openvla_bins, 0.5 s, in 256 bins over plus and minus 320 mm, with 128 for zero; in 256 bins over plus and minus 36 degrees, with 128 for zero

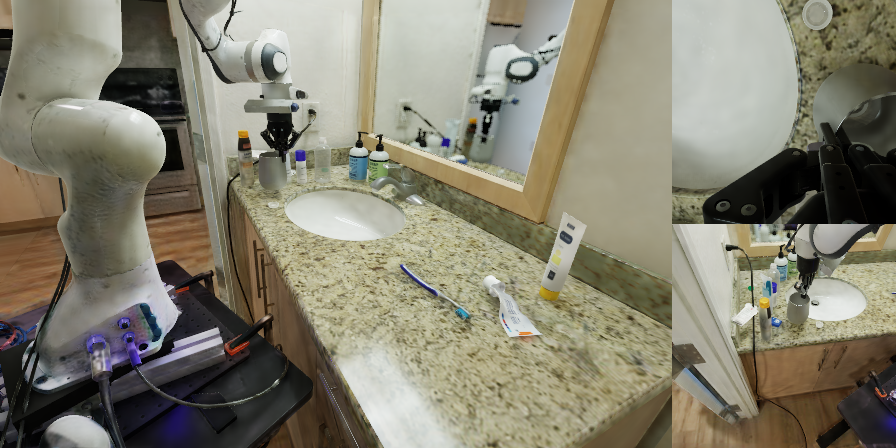R -167 -207 1039, 2 91 41, -96 -10 25, 5. Camera 392, 2 -90 -43

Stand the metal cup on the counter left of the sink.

128 134 131 128 129 127 0
